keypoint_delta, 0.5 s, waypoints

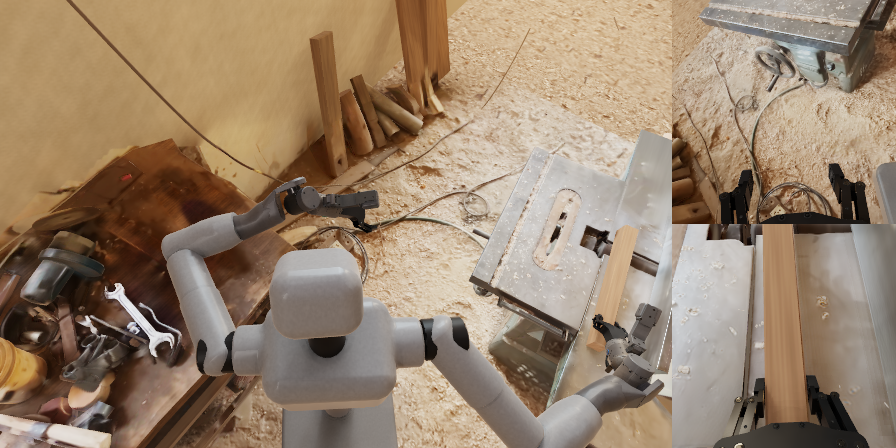R 772 1142 319, 38 64 67, 86 1 -51, 38. L 85 956 584, 74 63 23, 4 30 -95, 72. Camera 1183, -2 87 50, 100 2 0

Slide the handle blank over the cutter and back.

R574499621537500480471499517 L500500500500501496500499504
